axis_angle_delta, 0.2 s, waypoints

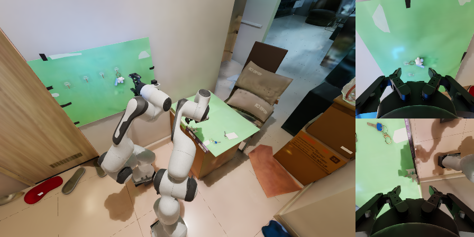R 428 150 716, 4 25 -97, -99 16 0, 82. L 102 391 1021, -27 96 -5, -13 -9 -99, 81. Camera -40 -421 1512, 35 60 -72, 86 -50 0

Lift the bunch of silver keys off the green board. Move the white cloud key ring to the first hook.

right position: 0.4 -1.4 -3.0; rotation: -0.33 -0.73 0.60 0.2; gripper: 6.0
left position: -1.2 1.9 -1.0; rotation: -0.06 0.05 -1.00 5.8; gripper: 5.8
